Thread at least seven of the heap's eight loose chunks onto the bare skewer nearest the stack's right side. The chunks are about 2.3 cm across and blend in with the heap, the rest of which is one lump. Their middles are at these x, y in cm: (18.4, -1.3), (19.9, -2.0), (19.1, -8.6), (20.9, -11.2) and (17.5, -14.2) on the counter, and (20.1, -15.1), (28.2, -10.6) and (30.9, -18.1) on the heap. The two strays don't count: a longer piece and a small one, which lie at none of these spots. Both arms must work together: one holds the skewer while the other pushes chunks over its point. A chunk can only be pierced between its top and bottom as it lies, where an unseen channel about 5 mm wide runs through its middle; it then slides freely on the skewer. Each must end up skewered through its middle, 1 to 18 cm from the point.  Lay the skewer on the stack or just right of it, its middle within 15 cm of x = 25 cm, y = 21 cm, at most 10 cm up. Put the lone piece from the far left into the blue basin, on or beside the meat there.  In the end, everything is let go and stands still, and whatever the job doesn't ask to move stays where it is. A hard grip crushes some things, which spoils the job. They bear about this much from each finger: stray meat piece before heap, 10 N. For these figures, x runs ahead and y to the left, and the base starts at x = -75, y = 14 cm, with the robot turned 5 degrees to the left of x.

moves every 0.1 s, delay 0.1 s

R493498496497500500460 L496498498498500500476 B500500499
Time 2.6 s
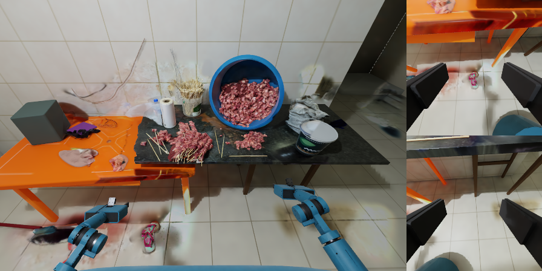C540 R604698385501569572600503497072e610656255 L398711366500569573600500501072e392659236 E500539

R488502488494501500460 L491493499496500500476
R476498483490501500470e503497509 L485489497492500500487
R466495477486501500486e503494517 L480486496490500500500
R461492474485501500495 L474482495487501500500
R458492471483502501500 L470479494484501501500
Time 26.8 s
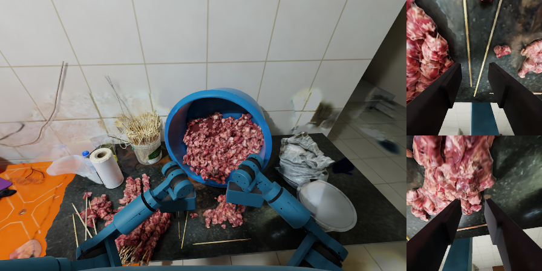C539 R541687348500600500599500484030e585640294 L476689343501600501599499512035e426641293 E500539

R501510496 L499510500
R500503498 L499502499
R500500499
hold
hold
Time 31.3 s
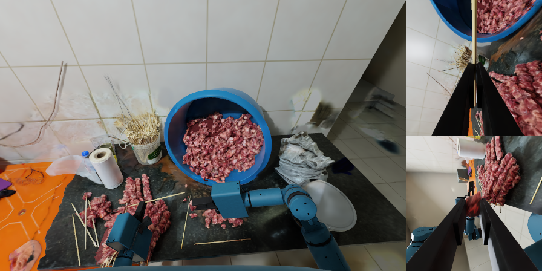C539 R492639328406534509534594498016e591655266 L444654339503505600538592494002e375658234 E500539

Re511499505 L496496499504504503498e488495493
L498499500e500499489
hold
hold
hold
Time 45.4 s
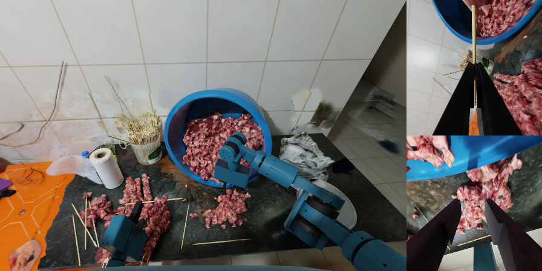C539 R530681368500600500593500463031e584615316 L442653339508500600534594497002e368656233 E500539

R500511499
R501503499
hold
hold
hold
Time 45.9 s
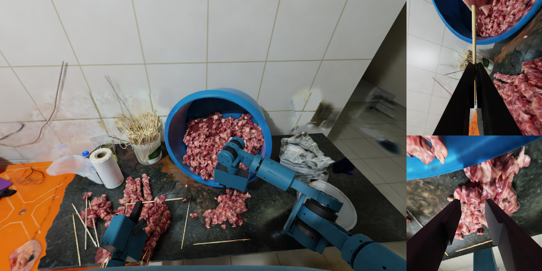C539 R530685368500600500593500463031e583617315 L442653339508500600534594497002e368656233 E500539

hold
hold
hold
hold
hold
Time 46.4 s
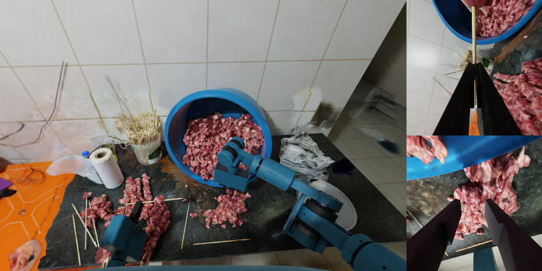C539 R530685368500600500593500463031e583617315 L442653339508500600534594497002e368656233 E500539

hold
hold
hold
R500506499
R501513499501499501500
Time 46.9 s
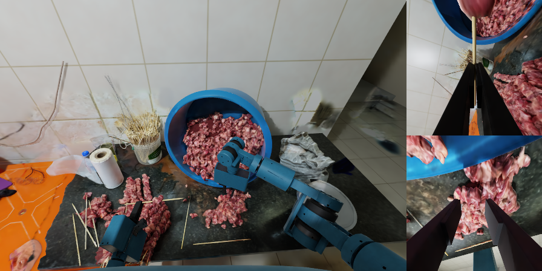C539 R530685368500600500593500463031e583617315 L442653339508500600534594497002e368656233 E500539

R501516498
R502517498
R501513499
R500510500
R500505500500500500477
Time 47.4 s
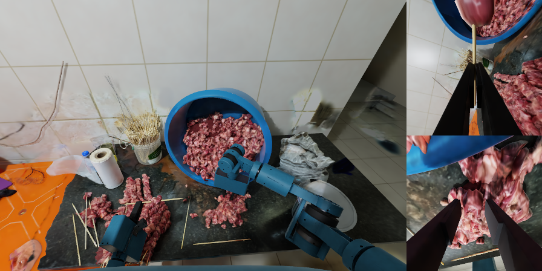C539 R530693368499600501593501464031e583620313 L442653339508500600534594497002e368656233 E500539

R500501499500500499477
R500500500500500499488
R500499500500500500493
R500500500500501500493
R500500500500500500493
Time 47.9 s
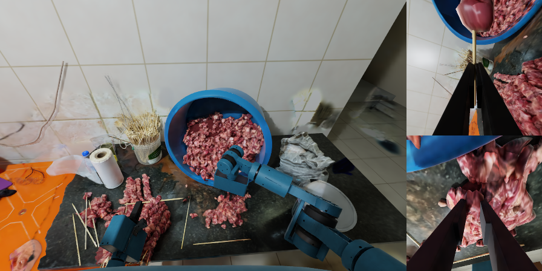C539 R530694367500600501593500464016e582620313 L442653339508500600534594497002e368656233 E500539

R500490500
R500480500
R495465494501499506490
R491456488502498511490
R480458475505496521490
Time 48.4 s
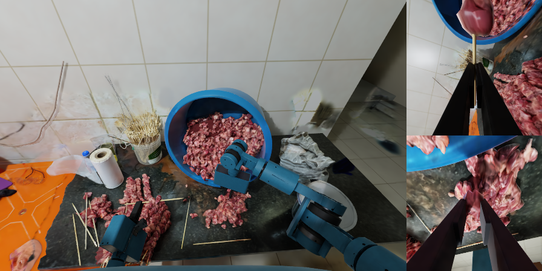C539 R528682365495600502594506466016e588621312 L442653339508500600534594497002e368656233 E500539

R473462463507494529490
R473464458508493531490
R474465457507494532490
R473466457507494532490
R474467458507494531490
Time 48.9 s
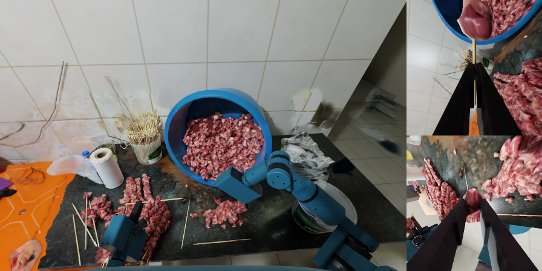C539 R514661346442581511579558480016e606638296 L442653339508500600534594497002e368656233 E500539

R473465456506493532490
R474465456506493531490e500532437
R474470470505495524490e488522453
R474476486503497518490
R478485497501499510490
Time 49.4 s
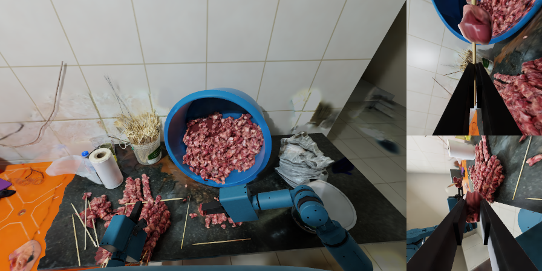C539 R499642326408539509539592498016e608653270 L443653339508500600534594497002e368656233 E500539

R484496503
R488500503
R490502501
R494502500
R498500500
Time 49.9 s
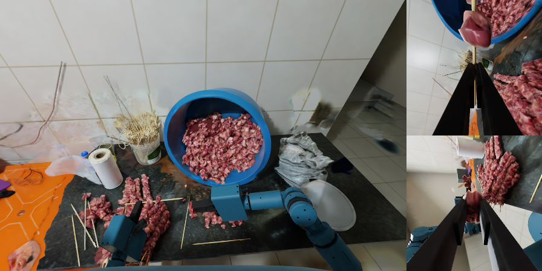C539 R492641327406534509534594498016e603654269 L442653339508500600534594497002e368656233 E500539

hold
hold
hold
hold
hold
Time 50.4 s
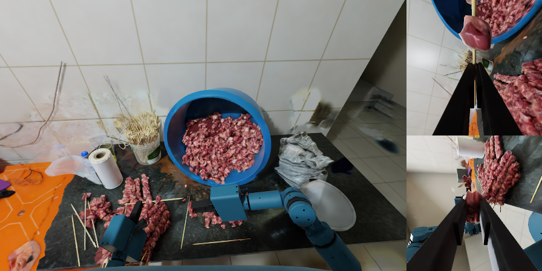C539 R492641327406534509534594497016e603654269 L442653339508500600534594497002e368656233 E500539

hold
hold
hold
hold
hold
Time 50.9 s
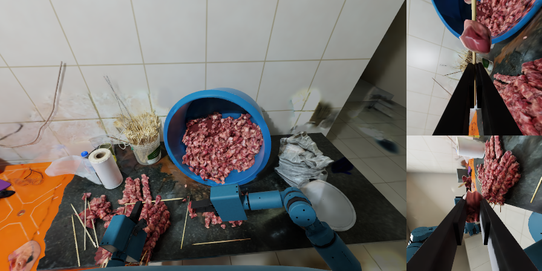C539 R492641327406534509534594497016e603654269 L442653339508500600534594497002e368656233 E500539

hold
hold
hold
hold
hold
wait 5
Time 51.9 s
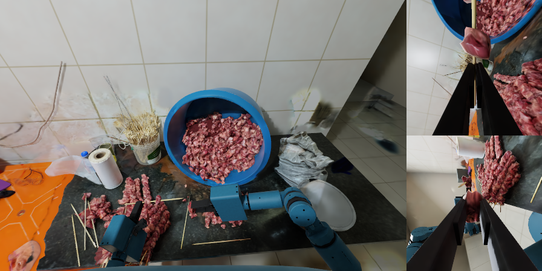C539 R492641327406534509534594497016e603654269 L442653339508500600534594497002e368656233 E500539

hold
hold
hold
hold
hold
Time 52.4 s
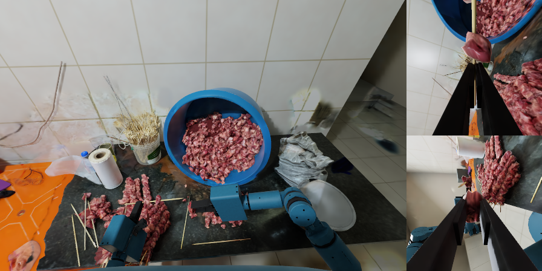C539 R492641327406534509534594497016e603654269 L442653339508500600534594497002e368656233 E500539

hold
hold
hold
hold
hold
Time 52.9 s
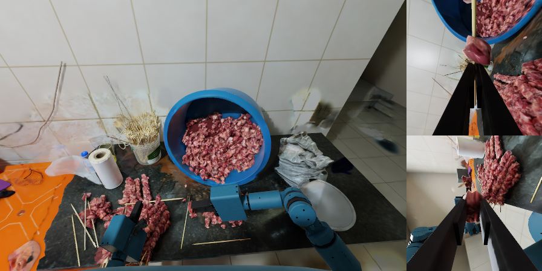C539 R492641327406534509534594497016e602653270 L442653339508500600534594497002e368656233 E500539

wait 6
R496495506
R493490511
R489489513
R486491514
R484497509
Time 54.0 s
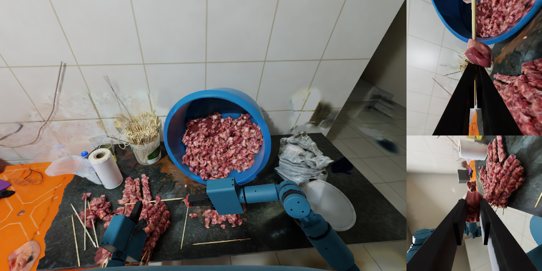C539 R488637331406534509534594498016e599652274 L442653339508500600534594497002e368656233 E500539

R484502503
R480506501
R475509502
R478508501
R482505500e496496507
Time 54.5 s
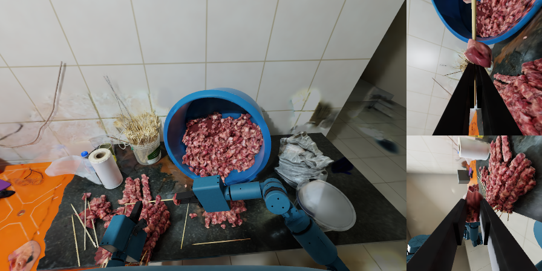C539 R478640334406534509534594497016e592651277 L442653339508500600534594497002e368656233 E500539

R491502500e502497507
R499502500
hold
hold
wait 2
R500500500500500500514
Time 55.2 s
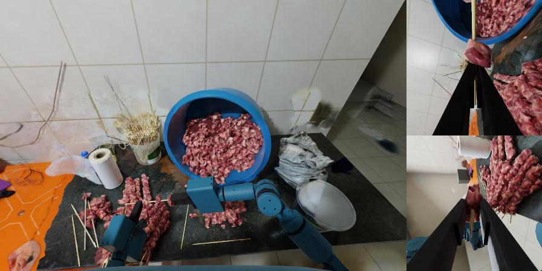C539 R474641333406534508534594498016e591650278 L442653339508500600534594497002e368656233 E500539

R500500500500500500514
R500500500500500500508
hold
hold
hold
